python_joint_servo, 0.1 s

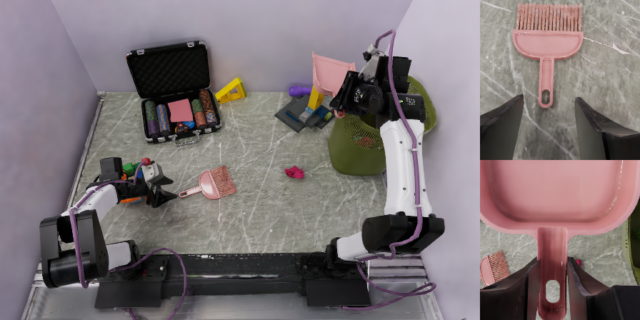R joints -5 82 98 -54 -15 10, 373 -287 348, 79 19 -58, 1 -96 -29, 26. L joints 11 72 27 -20 67 62, 236 202 93, 34 -88 -34, -93 -37 1, 52. Camera -180 9 947, 52 -3 -85, -2 -100 3
right.servo_j([-0.085, 1.437, 1.719, -0.935, -0.254, 0.177])
right.gripper.move(0.026)
left.servo_j([0.198, 1.252, 0.469, -0.343, 1.177, 1.080])
left.gripper.move(0.052)

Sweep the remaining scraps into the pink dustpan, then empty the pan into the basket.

right.servo_j([0.030, 1.387, 1.601, -0.822, -0.135, 0.165])
right.gripper.move(0.000)
left.gripper.move(0.053)
